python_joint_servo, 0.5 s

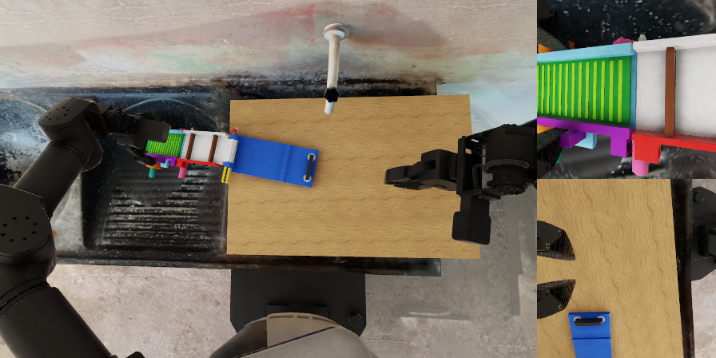R joints 100 -108 -98 -105 0 -49 68, 361 -213 161, -5 41 -91, 18 90 39, 24. L joints 90 131 50 -56 26 -12 -54, 498 400 -45, -3 -16 -99, -98 19 0, 87. Camera 281 -5 890, 12 9 -99, 1 -100 -9
right.servo_j([1.749, -1.881, -1.719, -1.829, 0.008, -0.863, 1.191])
right.gripper.move(0.024)
left.servo_j([1.569, 2.293, 0.875, -0.977, 0.460, -0.212, -0.950])
left.gripper.move(0.087)

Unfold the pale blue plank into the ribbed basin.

left.servo_j([1.562, 2.278, 0.869, -1.021, 0.457, -0.180, -0.932])
left.gripper.move(0.047)
